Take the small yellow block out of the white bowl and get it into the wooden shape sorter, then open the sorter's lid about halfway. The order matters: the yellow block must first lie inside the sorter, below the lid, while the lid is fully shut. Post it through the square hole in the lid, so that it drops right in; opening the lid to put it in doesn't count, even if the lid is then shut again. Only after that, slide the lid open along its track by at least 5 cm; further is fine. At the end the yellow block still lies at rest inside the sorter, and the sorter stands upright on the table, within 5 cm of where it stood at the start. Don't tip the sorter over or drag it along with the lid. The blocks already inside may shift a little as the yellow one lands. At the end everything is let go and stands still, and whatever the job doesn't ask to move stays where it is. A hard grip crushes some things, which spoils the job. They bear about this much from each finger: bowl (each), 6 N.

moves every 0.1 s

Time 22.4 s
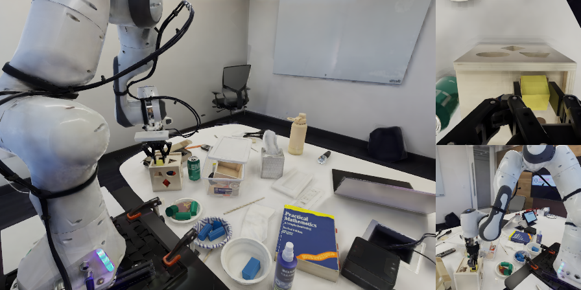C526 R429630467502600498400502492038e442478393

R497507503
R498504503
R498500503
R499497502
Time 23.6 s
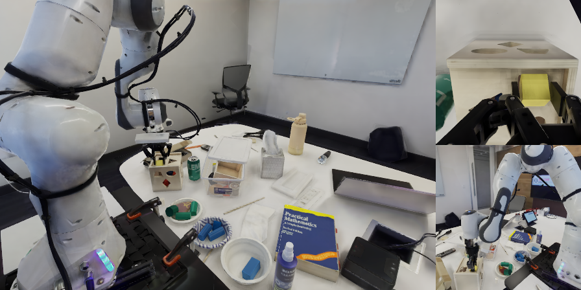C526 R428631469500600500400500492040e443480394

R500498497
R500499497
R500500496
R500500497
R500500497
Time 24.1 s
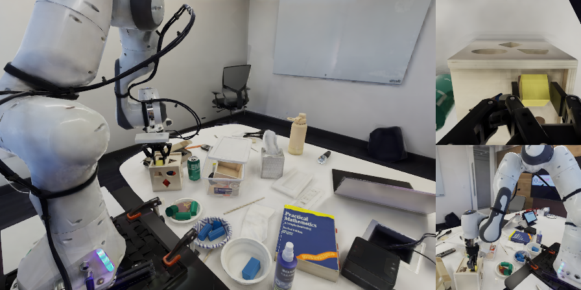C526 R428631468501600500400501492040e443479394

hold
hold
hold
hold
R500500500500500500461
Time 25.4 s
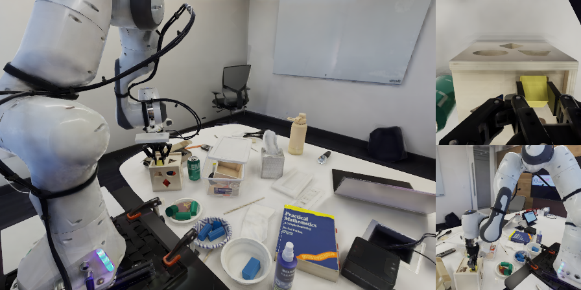C526 R428631468501600500400501492030e443479394

hold
hold
hold
R498495500
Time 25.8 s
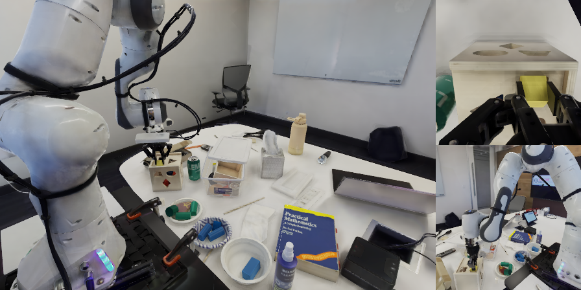C526 R428631468500600500400500492029e443479393

R498490500
R499484500496500499490
R501480500491500498490
R501479501484500498490
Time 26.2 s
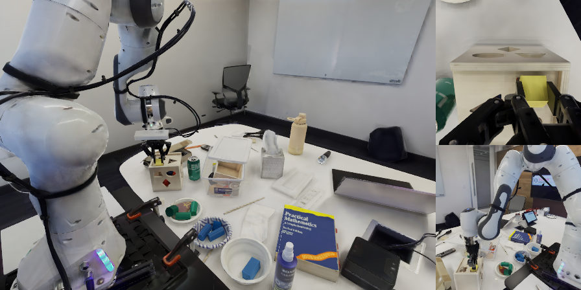C526 R428628466500600495400500492029e443478392

R501480505479500498490
R501485509475500498490
R500490512473500498490
R499500514473500498490
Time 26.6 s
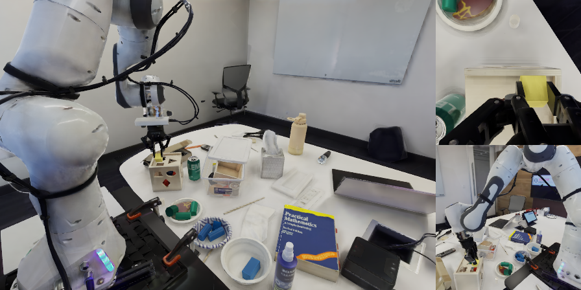C526 R429620465503596474400501492029e442478393

R497508515472500499490
R496514516472501499490
R498518516471501498490
R501521517473501497490
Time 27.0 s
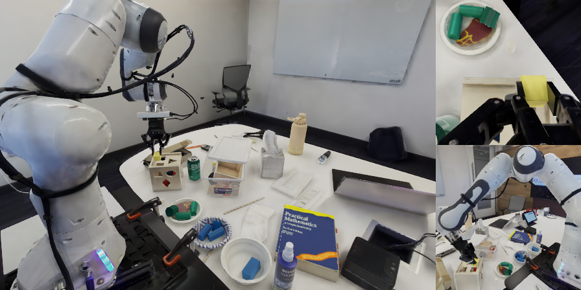C526 R427618465504583445400499491029e441492404

R502523517475501497490
R502525517481501497490
R502525516486502497490
R503524514492502497490
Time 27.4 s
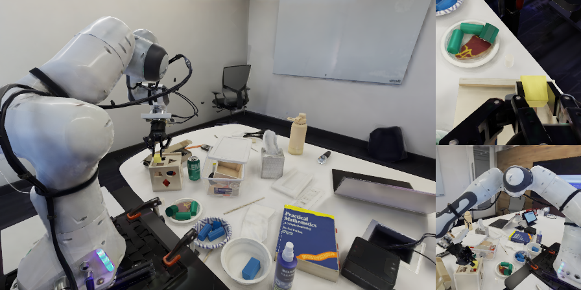C526 R427621466505571430400498491029e437509413

R504521511496501497490
R505516509498501497490
R505511507499501497490
R505508506500500496490
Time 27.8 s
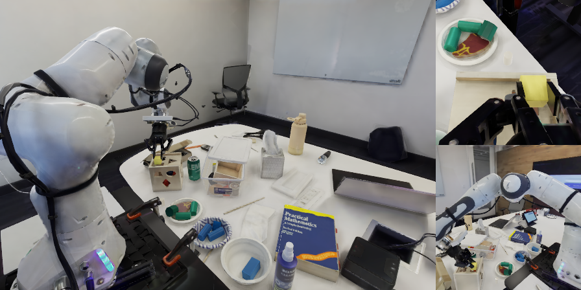C526 R427624468504570428400497492029e436515415

R505508506500500496490
R505508504499500496490
R505509504499500496490
R504509503499500496490
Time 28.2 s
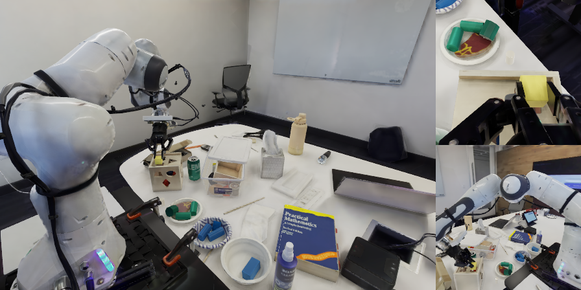C526 R428624468505569428400498492029e435517416

R502507503
R501504502
hold
hold
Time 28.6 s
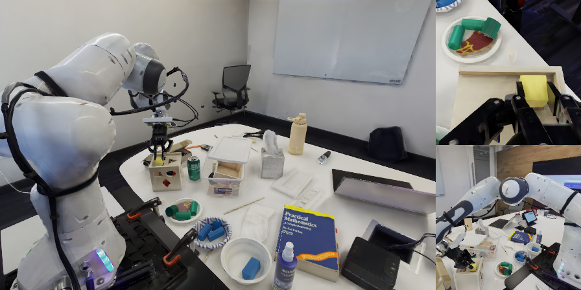C526 R427626469506569428400500491029e434519416

R501498500
R501498499
hold
R500500498
R500500498
R500500498
R500500498
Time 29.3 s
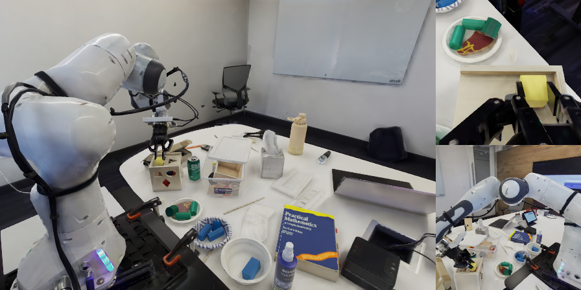C526 R428626470506569428400500492029e434519416

R500500498
R500500498
R500500498
hold
hold
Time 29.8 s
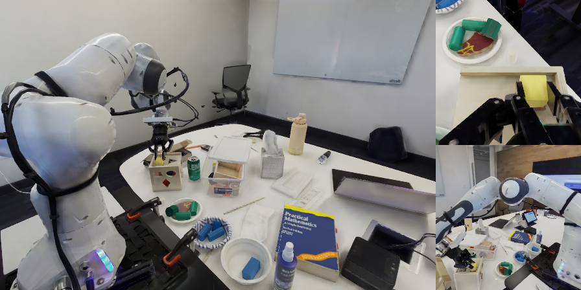C526 R428626469506569428400500492029e434519416

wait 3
R499500500
R499501500
R500503500
R500505501
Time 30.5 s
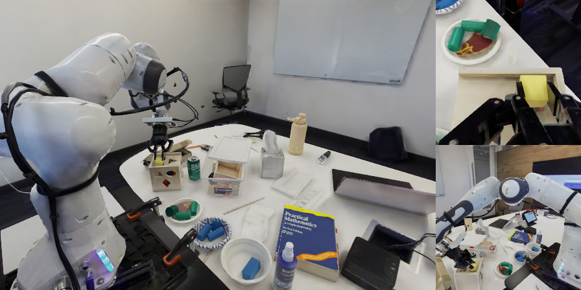C526 R428626469506568427400500492029e434519416

R500507501
R500508502
R501509502
R501510502
R501511503
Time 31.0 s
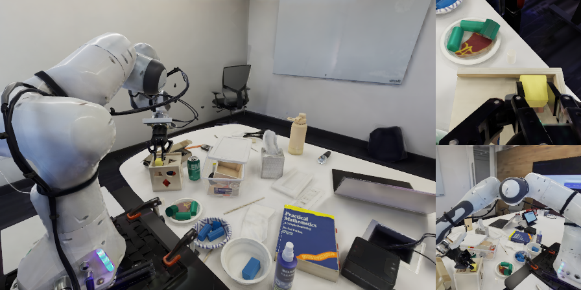C526 R427627468506568427400500492029e434519416

R501512503
R501512503
R501511503
R501511503
R501511503
R501511503
R501511503
R501511503
R501511503
R500505502
R500500502
R500500503
R500500504
R500502505
R500503505
R500503505
R500503505
R500503505
R500503505
R500503505
R500503505
R500503503
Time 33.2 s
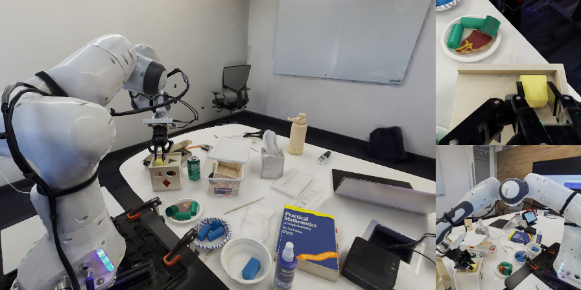C526 R428628469506569428400500492029e434520416

hold
hold
R500496500
R501495500
